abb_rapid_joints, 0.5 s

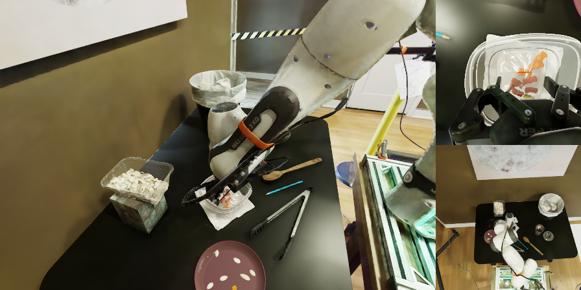R joints 47 42 -31 -121 43 151 7, 540 115 48, 0 0 -100, 42 91 0, 81. Camera 364 560 628, 33 -73 -60, -92 -39 -3
MoveAbsJ [46.6,41.9,-31.0,-120.9,43.4,150.7,6.6], vmax, fine, tool0;
g_MoveTo 80.7;

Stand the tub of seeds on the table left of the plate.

MoveAbsJ [54.9,28.3,-42.2,-122.4,32.3,143.7,8.3], vmax, fine, tool0;
g_MoveTo 81.0;
